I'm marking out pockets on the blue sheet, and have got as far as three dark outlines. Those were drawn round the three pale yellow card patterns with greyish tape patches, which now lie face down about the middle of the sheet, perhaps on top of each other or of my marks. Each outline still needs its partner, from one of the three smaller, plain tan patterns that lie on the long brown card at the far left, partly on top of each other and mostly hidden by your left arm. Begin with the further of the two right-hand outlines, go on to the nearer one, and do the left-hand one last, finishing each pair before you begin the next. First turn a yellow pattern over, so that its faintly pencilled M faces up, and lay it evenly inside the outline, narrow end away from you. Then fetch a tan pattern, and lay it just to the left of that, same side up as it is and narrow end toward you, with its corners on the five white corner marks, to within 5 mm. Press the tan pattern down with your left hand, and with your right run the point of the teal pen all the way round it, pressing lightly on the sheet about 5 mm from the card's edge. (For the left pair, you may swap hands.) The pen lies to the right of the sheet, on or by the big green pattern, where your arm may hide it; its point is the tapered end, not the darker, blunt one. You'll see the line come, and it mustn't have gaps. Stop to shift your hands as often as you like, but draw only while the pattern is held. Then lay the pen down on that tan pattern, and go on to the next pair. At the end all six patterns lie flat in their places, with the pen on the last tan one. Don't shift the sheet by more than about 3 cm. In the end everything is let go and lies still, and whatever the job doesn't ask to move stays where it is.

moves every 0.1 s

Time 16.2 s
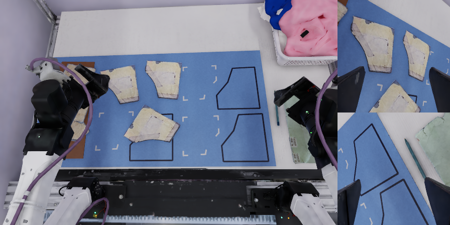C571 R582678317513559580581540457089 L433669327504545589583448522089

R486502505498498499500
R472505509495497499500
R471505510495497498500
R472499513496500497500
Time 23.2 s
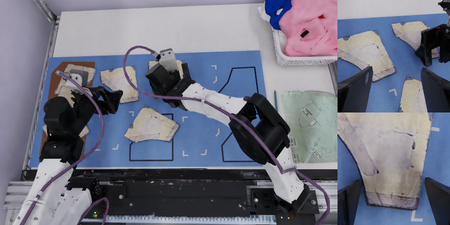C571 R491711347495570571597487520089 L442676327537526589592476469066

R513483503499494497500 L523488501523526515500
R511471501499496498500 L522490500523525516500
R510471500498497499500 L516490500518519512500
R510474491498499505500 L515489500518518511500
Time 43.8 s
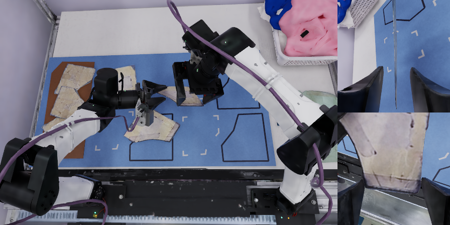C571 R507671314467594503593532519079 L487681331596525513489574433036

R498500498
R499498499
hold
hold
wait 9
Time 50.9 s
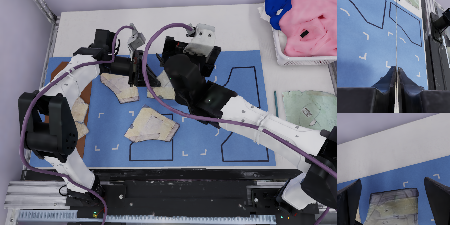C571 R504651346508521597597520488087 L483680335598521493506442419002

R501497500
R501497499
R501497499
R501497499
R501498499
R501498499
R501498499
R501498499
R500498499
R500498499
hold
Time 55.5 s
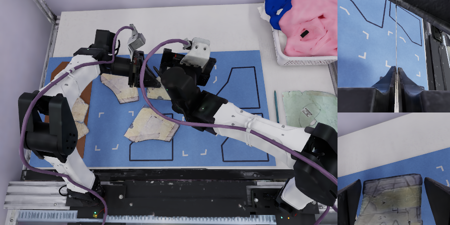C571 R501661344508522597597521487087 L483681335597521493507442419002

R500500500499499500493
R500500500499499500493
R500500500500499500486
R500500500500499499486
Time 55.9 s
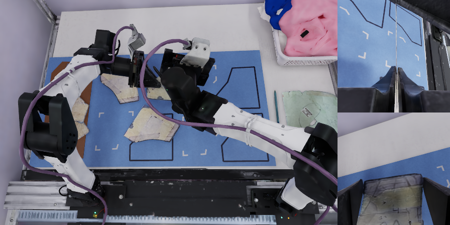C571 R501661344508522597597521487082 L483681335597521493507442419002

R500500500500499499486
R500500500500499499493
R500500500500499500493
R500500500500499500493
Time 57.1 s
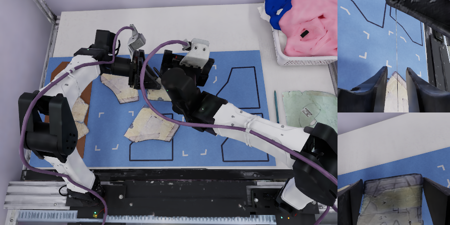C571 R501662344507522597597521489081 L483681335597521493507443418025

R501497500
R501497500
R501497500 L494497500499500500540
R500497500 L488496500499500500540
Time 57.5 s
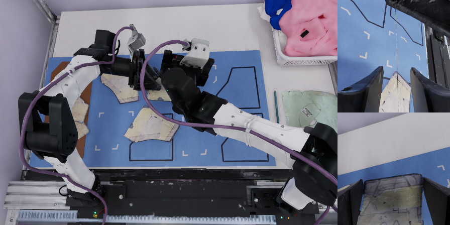C571 R501662344507522597597521489081 L482681335597522493507443418050

R507498499 L475494502499500500529
R513499499 L465491505
R520503499498500500490 L457495504497496501524
R525502501497500500490 L454505498492491503523
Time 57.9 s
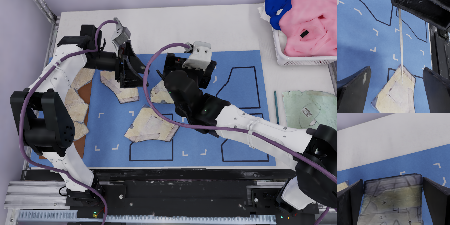C571 R504664343506524597598519489081 L471676339597522499511448416080

R521499504 L468509491490493503516
R523504505495500501490 L474509491491490504500
R522510505492499500490 L478506492493487507500
R525516506489498499490 L475507493493482509500
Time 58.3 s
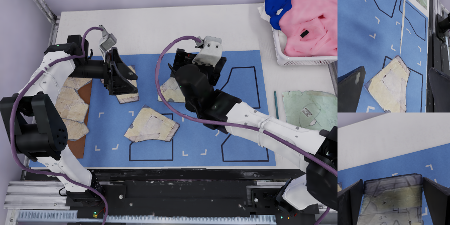C571 R510665345507528596598518488081 L462679334597524507521440423088

R527518506488498499490 L470505502494477511500
R525518505488497499490 L469508508494475512500
R522519504487497499490 L470513510492473512500
R521519504487497500490 L471516510491472512500
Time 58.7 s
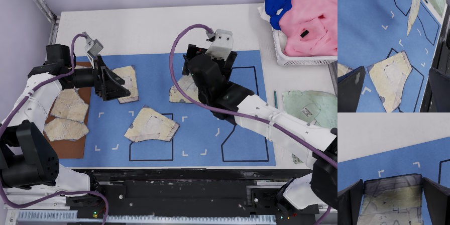C571 R519670348507538592598513487081 L453679331590533527542440432088

R521518505487497500490 L471516510491471512500
R520515506488498501490 L471514511492471512500
R519513507488498501490 L470514512492470512500
R517511508489497501490 L469515511492470512500
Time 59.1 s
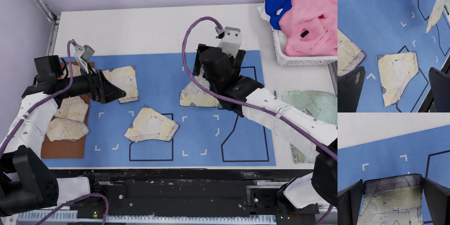C571 R527676349507550586599509487081 L446681330578544545563441449088

R516509510489497501490 L469516510491469512500
R515511512489497501490 L468516509491469512500
R515513512489497499490 L468516508492468512500
R515519512488497498490 L467516508492468512500
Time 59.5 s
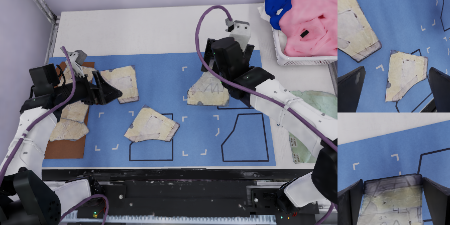C571 R533678352505558581599509487081 L440684328560554559578445472088

R515522510487496498490 L466517507492468512500
R516522511486496498490 L466516508492468513500
R517520511487496498490 L467516507492468513500
R516519512487496498490 L468516506492468513500
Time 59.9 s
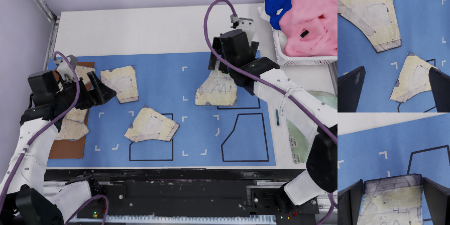C571 R539684354505567574599506488081 L432686326537563568588452498088

R516520510487496498490 L468516505493468513500
R516522510487496498490 L469517504493468512500
R517523510487497498490 L468517503493468513500
R518524510487497498490 L467515503493467513500
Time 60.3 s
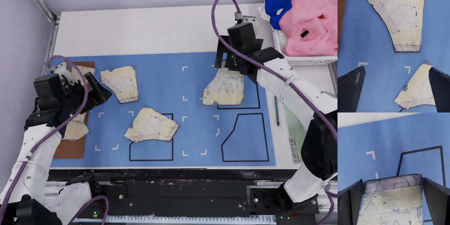C571 R545689357505575566599502489081 L427690324513571570589461524088

R518524510487497498490 L467514502493467513500
R518525509487497498490 L466515500493467513500
R518526509487497498490 L466517497492467513500
R516528508488497498490 L466519496491467513500
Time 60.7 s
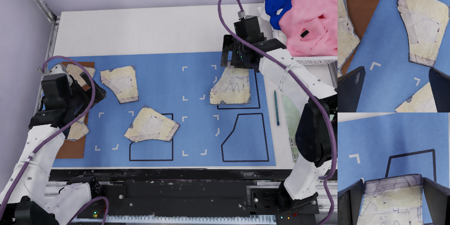C571 R550696360506582557600499491081 L421691323489574567583470547088

R515529508489497499490 L466521494490467514500
R513530506490497499490 L466524494490467514500
R511529506492497499490 L466522494490467515500
R507525505494498500490 L466519495492467515500
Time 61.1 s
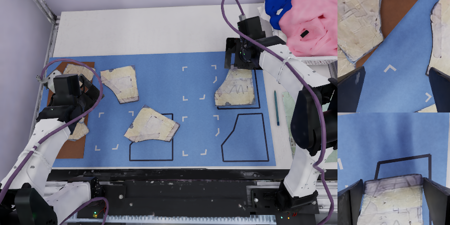C571 R555704361506587549600497493081 L416698320467578553570482569088

R504521505496498500490 L466517495492467516500
R501513505 L467515497494468516500
R501508506 L469512499495470516500
R501505507 L473509500497475515500
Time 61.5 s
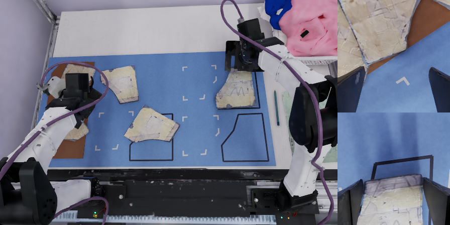C571 R555707361506588547600496495081 L412704318449578536551494586088

R501505507 L478508500497481513500
R501505507 L482505501499486512500
R501505507 L484505502499489511500
R501504507 L486505502498491511500
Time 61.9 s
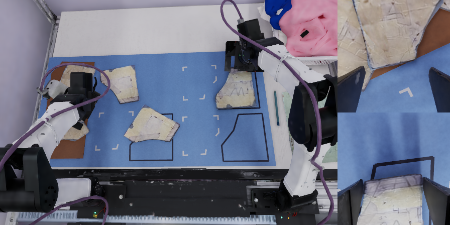C571 R555708361506589546600496495081 L409707317443577528541497591088

R501501506 L486506502498492510500
R500498504 L487506503498492510500
R499497503 L487505503498493510500
R499498501 L488503504499494510500
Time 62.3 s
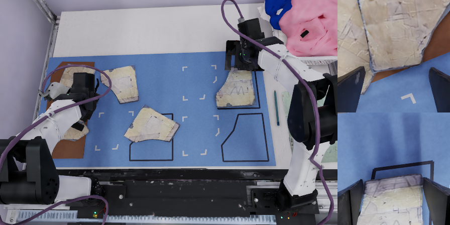C571 R555709362506588547600497494081 L409710316440577524536499593088

L489500505499495510500
L489497506500496509500
L490497506500497509500
L490497506500497509500
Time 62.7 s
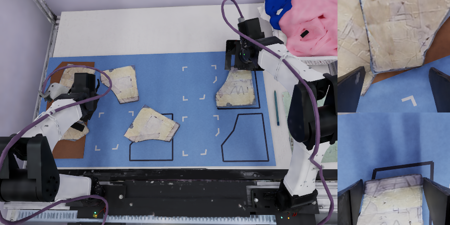C571 R555708362506588547600497494081 L408711316439576523535500594088

L490497506500497509500
L491496505500498508500
L492495504500498507500
L494495502501499505500
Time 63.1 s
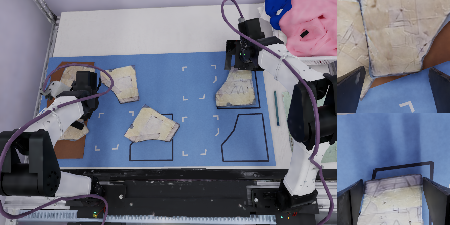C571 R555708362506588547600497494081 L407710318435573522533502594088

L496497501500499503500
L498500498
L499501498
L500501498
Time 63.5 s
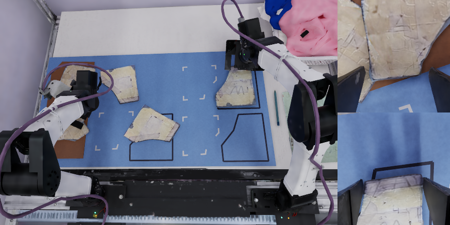C571 R555708362506588547600497494081 L406709318433571521533502595088

L501501498
L501501498
L501501498
L501501498
L501501498
L501501498
L501501499
L501501499
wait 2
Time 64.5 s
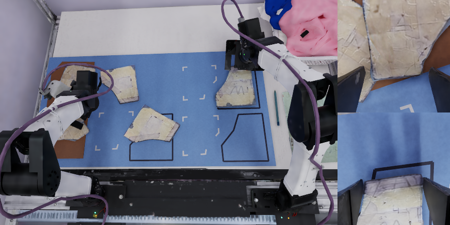C571 R555708362506588547600497494081 L406709317433571521533503595088

hold
R504502499499501500490
R507504500498502500490
R508504500
R510506500497503500490
R512508500497503500490
R510508500497503500490
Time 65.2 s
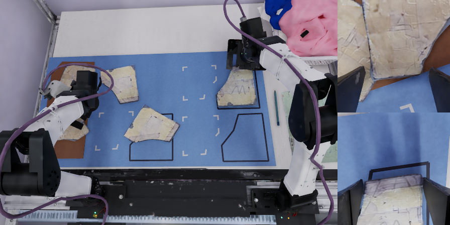C571 R557708363506588547600497493081 L406710317433572521533503594088

R509510499496502500490
R508511499496502500490
R507510499496502500490
R506509498496502500490
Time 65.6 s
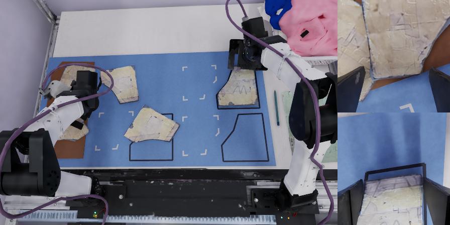C571 R558709363507589546600496492081 L406710317434572521533503594088

R505508499497501500490
R504508499497501500490
R504508499497501500490
R504508499497501500490
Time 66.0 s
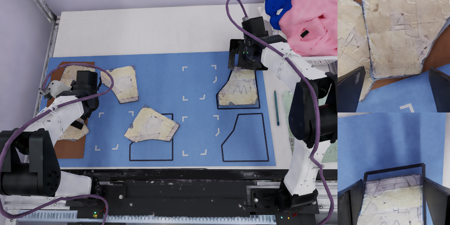C571 R559709363507589545600496491081 L406710317434572521533503594088

R503507498
R502505498
R500502499
hold
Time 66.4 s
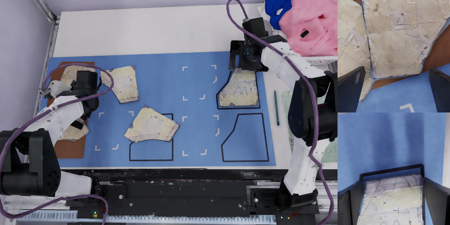C571 R560711362507590543600496491081 L406710317434572521533503594088

hold
hold
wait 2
R500500500500500500514
R500500500500500500507
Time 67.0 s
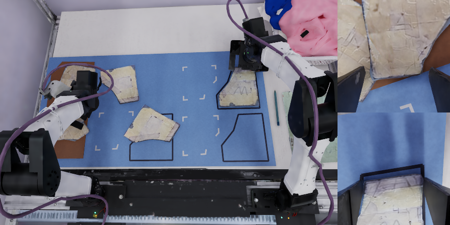C571 R560711363507590543600496491084 L406710317434572521533503594088

R500500500500500500506
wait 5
R499492501502500501500
R499483503504500501500
R499472505507500502500
R499461506509500502500
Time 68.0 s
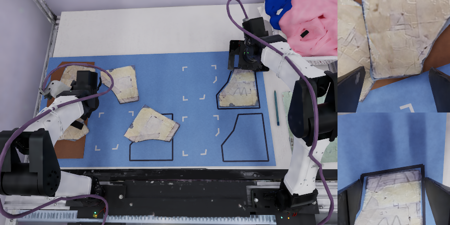C571 R559711363507590543600496491087 L406710317434572521533503594088

R500451498510508504460
R501443489510515505460
R503447480508523507471
R506460472505527508500
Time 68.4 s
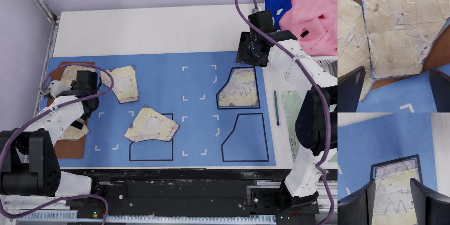C571 R559697362507586550598504480048 L406710317434572521533503594088

R509477466501529509500
R510488464499529509500
R510490465499529510500
R511488467500530510500
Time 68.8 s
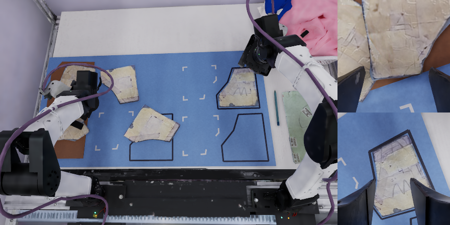C571 R560694354510588546589513457048 L406710317434572521533503594088

R513486470501530511500
R514487471500530511500
R515490471499530512500
R514493470499529513500
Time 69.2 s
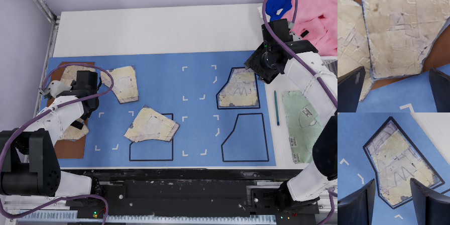C571 R563690348512590543573521435048 L406710317434572521533503594088

R512495469498528514500
R510496469498528515500
R509496471497527515500
R508498471497526516500
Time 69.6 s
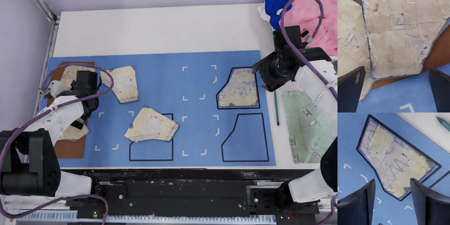C571 R566689341510592538551528419048 L406710317434572521533503594088

R508500471496526516500
R508502470496526517500
R508502470495526517500
R507503471495525517500
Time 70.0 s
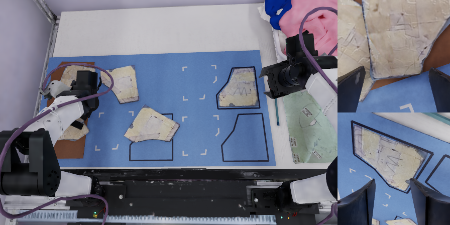C571 R570689336505594533525531408048 L406710317434572521533503594088

R507503471494525517500
R506505472494524517500
R507506471493524517500
R506507471493524517500
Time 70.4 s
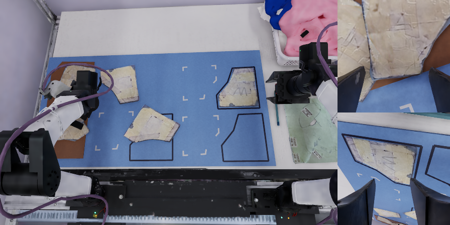C571 R574690330498596528498528404048 L406710317434572521533503594088

R506508472493524518500
R505508472493524518500
R505509473492524518500
R505510473491523518500
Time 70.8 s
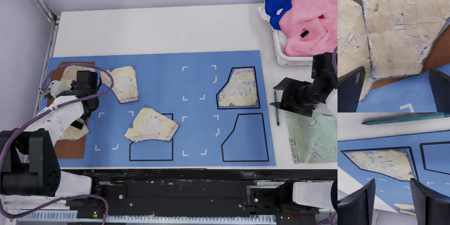C571 R578692325490596524472521406048 L406710317434572521533503594088

R504512474491523518500
R504513473490523518500
R503515473490523518500
R503515475490523518500
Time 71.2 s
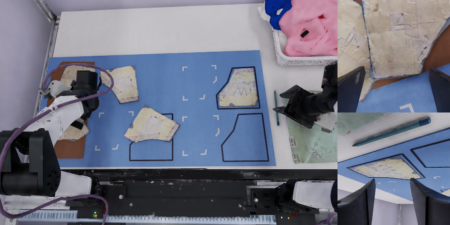C571 R583696321480596520449508414048 L406710317434572521533503594088

R503517476490522517500
R502518478490520516500
R499516481491516514500
R497517484493512511500
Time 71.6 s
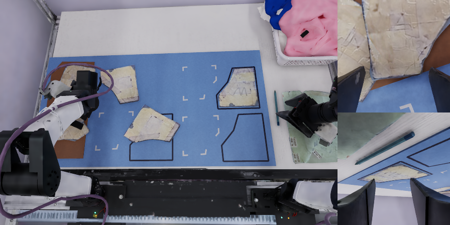C571 R587700317472594519434495425048 L406710317434572521533503594088

R495518487494509509500
R494518488494507508500
R495516489495506507500
R496515490495505506500
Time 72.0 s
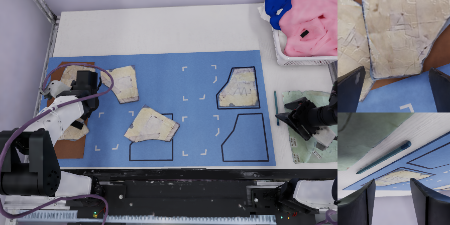C571 R587703316469594518430490430048 L406710317434572521533503594088

R496515489496505506500
R495516489495505506500
R494513489496504506500
R493510489496503505500
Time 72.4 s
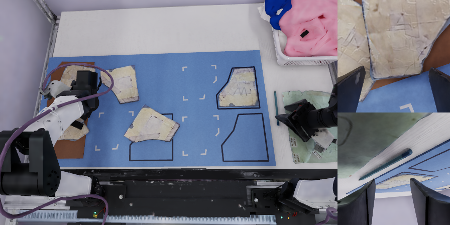C571 R588706316468593517428488432048 L406710317434572521533503594088

R493507490497502504500
R493506490497502504500
R493506489496502504500
R493506489496502504500
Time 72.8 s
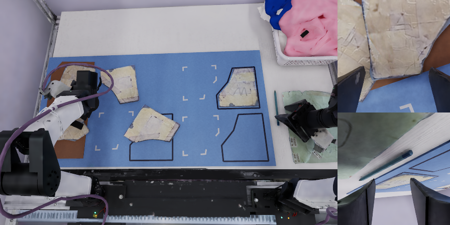C571 R588706315467593518427487432048 L406710317434572521533503594088

R493505490497501503500
R495503494498501502500
R498501497
hold
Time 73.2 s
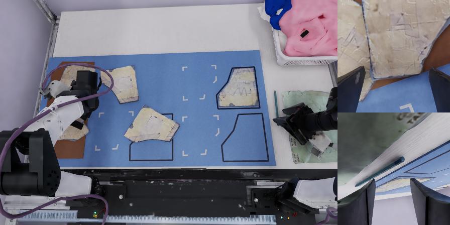C571 R586708313465592516427484434048 L406710317434572521533503594088

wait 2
R498490491499500499500 L500504499
R496480483498501499500 L501508498
R494481470497502498500 L501510497499499500500
R493487463495503498500 L501512495
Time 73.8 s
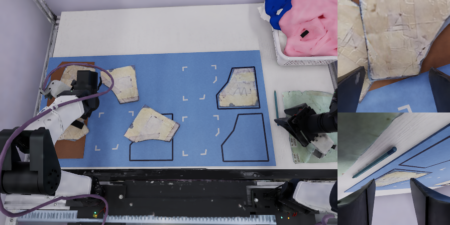C571 R585702310466592518426486434048 L406710318434572521532502595088

R492498459493503498500 L501512494
R494504463492502498500 L501510494
R497504473493501498500 L501509493
R500507480494501497500 L501509492
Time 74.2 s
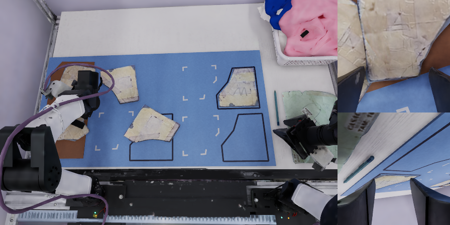C571 R583702301466593515424483437048 L406711319434572521532502595088

R501510484495501497500 L501509491
R501512485496500497500 L501509491
R502511487497500497500 L501508491
R503509491498500496500 L501508491
